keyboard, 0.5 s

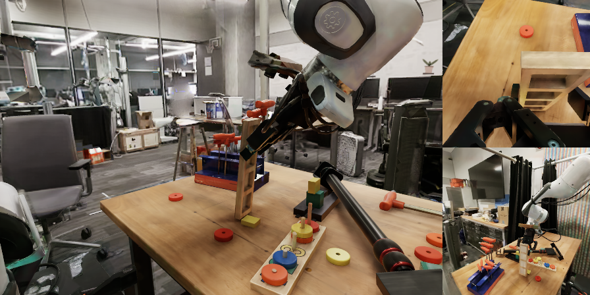R 62 129 549, -60 69 40, 56 1 83, 54. Camera 277, 0 21 98, 100 2 0

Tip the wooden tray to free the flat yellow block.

> a26 f15 w19 k16 q5 l25 x40
